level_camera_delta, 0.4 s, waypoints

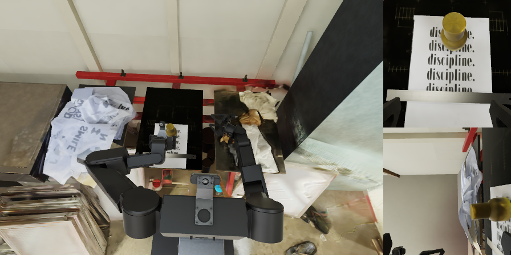R 137 1066 675, -87 0 49, 0 100 0, 99. L -122 1045 537, 2 82 57, 100 0 -4, 85. Camera 1238, 2 86 51, 100 -2 0

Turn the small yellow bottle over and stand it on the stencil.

R500500500500500500501 L498497502501499500500
